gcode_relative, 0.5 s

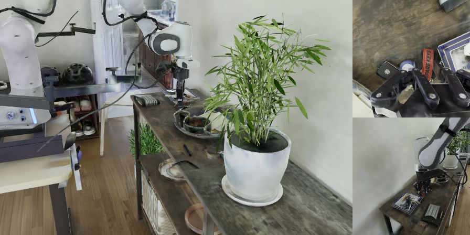R 615 -13 29, 0 0 -100, 42 91 0, 34. Camera 120 -1325 553, 31 86 -39, 94 -34 1

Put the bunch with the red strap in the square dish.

G91 G1 X1.0 Y-0.5 Z0.7 A0.1 B0.0 C-0.2 S0.0
